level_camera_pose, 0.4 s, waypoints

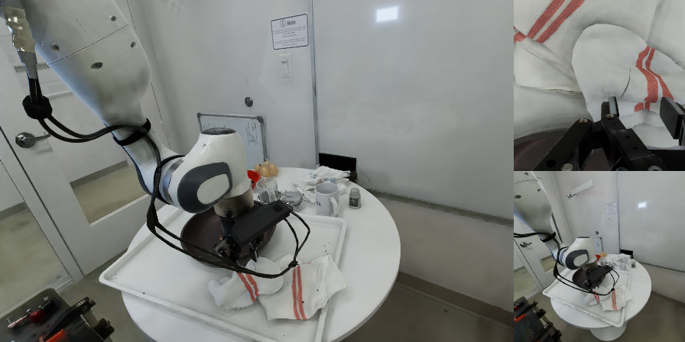R -99 487 499, 0 100 -1, -76 -1 -65, 46. Camera 584, -6 43 90, 99 15 0
R475622375500600499424499435046

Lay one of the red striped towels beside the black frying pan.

R476622375500600500423500436000
